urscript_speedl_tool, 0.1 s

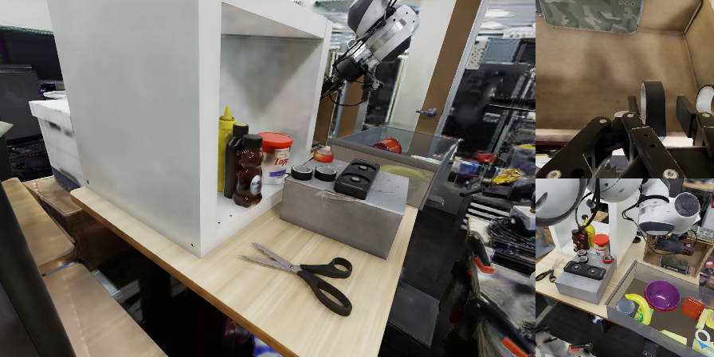R 182 95 939, -59 75 30, -47 -1 -88, 40. Camera 313, 4 40 91, 100 -10 0

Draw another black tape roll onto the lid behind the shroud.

speedl(in_tool([0.000, 0.000, 0.000, 0.00, 0.00, 0.00]), a=5)
rq_move(137)
